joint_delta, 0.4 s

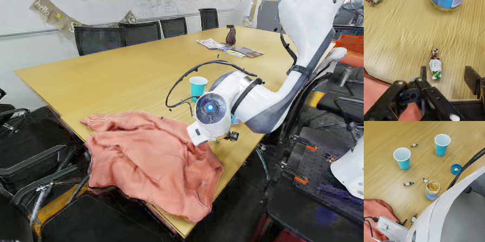R joints 6 29 30 -125 -59 112 -26, 449 157 58, 15 -66 -74, -98 -21 0, 55. Camera 252 697 533, 46 -65 -60, -79 -61 5

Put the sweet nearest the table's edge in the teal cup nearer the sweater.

R509520493521492482506499
